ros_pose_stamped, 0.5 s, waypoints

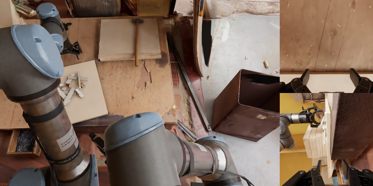R 223 185 18, 63 78 -4, -5 0 -100, 49. L 601 375 31, 0 0 -100, 37 -93 0, 87. Camera -23 -24 909, 47 3 -88, 8 -100 1
right_pose: {position: {x: 0.2233, y: 0.1853, z: 0.0180}, orientation: {x: -0.674, y: 0.253, z: -0.220, w: 0.658}}
right_gripper: {position: 0.0485}
left_pose: {position: {x: 0.6009, y: 0.3747, z: 0.0314}, orientation: {x: -0.982, y: -0.188, z: 0.000, w: 0.002}}
left_gripper: {position: 0.0874}

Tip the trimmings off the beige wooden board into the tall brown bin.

right_pose: {position: {x: 0.2226, y: 0.1856, z: 0.0179}, orientation: {x: -0.674, y: 0.253, z: -0.220, w: 0.658}}
right_gripper: {position: 0.0482}
left_pose: {position: {x: 0.6009, y: 0.3747, z: 0.0064}, orientation: {x: -0.982, y: -0.188, z: -0.001, w: 0.003}}
